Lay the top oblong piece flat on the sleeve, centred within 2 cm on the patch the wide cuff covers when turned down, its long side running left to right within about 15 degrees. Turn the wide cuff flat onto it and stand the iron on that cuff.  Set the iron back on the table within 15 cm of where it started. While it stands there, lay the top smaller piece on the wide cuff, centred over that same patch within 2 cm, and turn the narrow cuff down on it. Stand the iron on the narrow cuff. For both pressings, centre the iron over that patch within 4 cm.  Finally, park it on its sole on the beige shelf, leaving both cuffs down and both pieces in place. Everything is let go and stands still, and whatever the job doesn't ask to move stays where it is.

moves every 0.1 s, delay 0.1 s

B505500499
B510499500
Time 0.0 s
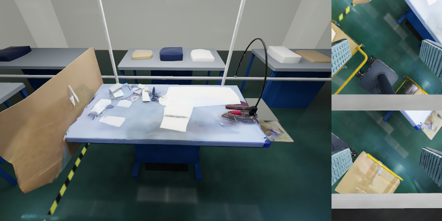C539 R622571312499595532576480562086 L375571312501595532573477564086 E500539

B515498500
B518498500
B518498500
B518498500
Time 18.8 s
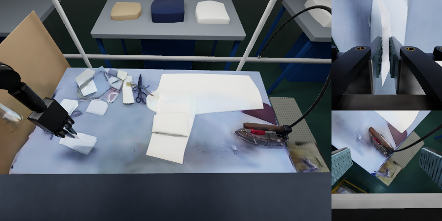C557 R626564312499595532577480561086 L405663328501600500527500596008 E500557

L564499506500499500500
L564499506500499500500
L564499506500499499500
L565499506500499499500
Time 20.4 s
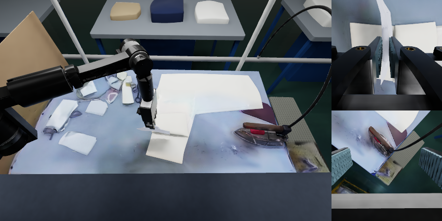C557 R626564312499595532577480561086 L488661336500600500516500599009 E500557

hold
hold
hold
hold
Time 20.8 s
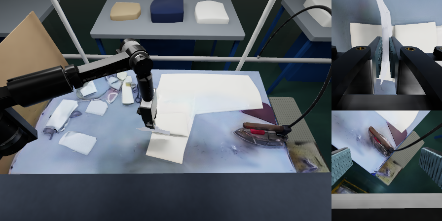C557 R626564312499595532577480561086 L488661336500600500516500599009 E500557

hold
L507501499
L514502498
L529504497
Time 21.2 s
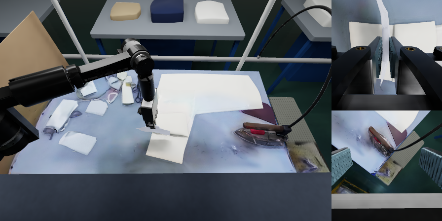C557 R626564312499595532577480561086 L490661336500600500515500599009 E500557

L541506495
L534511490
L524515485
L510520477
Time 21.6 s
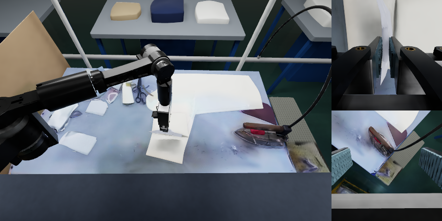C557 R626564312499595532577480561086 L504666332500600500516500599009 E500557

L499523469
L496526466
L494526469
L495531473
